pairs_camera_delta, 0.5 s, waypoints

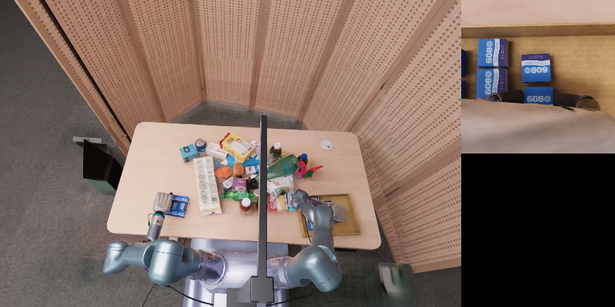R 526 303 1325, -2 4 100, 100 -2 2, 32, tips -26 94 111, -45 125 133, -46 75 91, -54 66 72, -70 68 55. L -329 266 1321, 2 32 95, 16 -94 31, 49, tips -3 89 124, 12 132 140, 18 75 88, 38 80 89, 57 85 83. Camera 1308, 1 -51 -86

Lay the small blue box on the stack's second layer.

R: position x=-6 y=-23 z=-35 rotation rx=+3.5 ry=-1.6 rz=-0.8 grip=-21 ring ring_x=+0 ring_y=+0 ring_z=+0 | L: position x=+18 y=-53 z=-71 rotation rx=-7.5 ry=+3.2 rz=-10.3 grip=+8
